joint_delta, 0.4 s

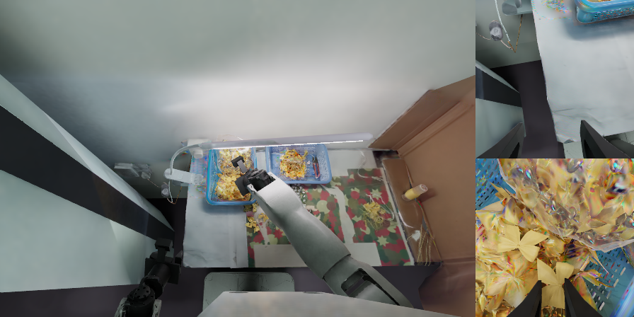R joints -8 -6 37 69 -9 -46 2, 513 41 73, 36 26 -89, 56 -83 -1, 19. L joints -50 10 5 -113 3 23 10, 230 275 152, 63 -11 -77, -16 -99 0, 49. Torso joints -45. Base. Head 0 63. Camera 160 61 979, 45 0 -89, 1 -100 0

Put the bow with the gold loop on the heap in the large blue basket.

R494501502479499520502495 L500500500500500500500501 B500500500
